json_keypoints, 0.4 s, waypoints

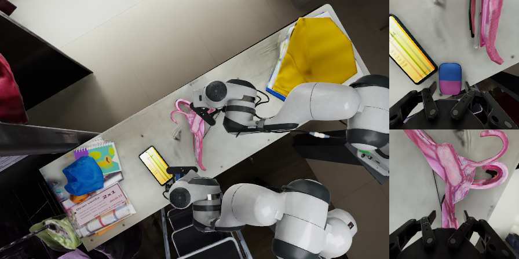R 582 150 41, -3 -4 -100, 99 10 -3, 80. L 415 489 9, 0 0 -100, -66 -75 0, 82. Camera 514 331 1472, 3 -3 -100, -68 -74 0
{"right": {"points": [585.6, 155.4, 160.8, 532.5, 145.4, 42.6, 631.5, 155.6, 39.3]}, "left": {"points": [415.6, 488.7, 129.1, 381.6, 450.9, 9.1, 448.6, 527.3, 9.1]}}

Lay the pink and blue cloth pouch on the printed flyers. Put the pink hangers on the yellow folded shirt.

{"right": {"points": [584.8, 153.7, 162.0, 531.8, 143.8, 43.8, 630.9, 153.9, 40.6]}, "left": {"points": [416.6, 488.8, 130.2, 382.8, 450.8, 10.2, 449.8, 527.3, 10.2]}}
